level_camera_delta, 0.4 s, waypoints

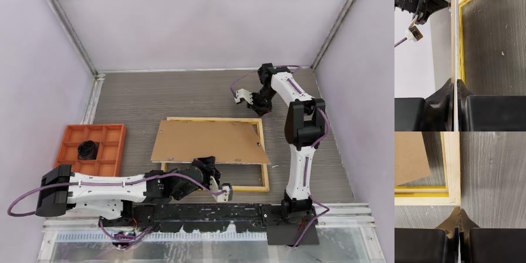R 255 897 599, -25 97 0, 5 1 100, 0. L 35 763 322, 73 40 56, -7 85 -52, 6. Camera 954, -2 87 50, 100 2 0

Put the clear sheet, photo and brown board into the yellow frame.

R500500500500500501500 L501500498499500500495
